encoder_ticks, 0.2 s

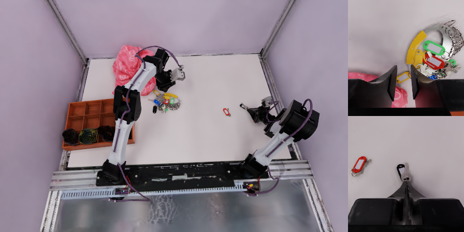R joints -40 109 24 52 -65 -29, 332 -392 18, 86 46 -22, 47 -88 -1, 4. L joints -23 141 130 -62 21 60, 474 67 53, 10 -43 -90, -99 -8 -7, 28. Camera -177 47 947, 47 -2 -89, -5 -100 0
1589,3283,2325,2642,1309,1716,4,1786,3655,3523,1338,2286,2734,28

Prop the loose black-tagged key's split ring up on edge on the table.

1589,3283,2325,2641,1309,1716,0,1791,3668,3535,1327,2308,2739,27
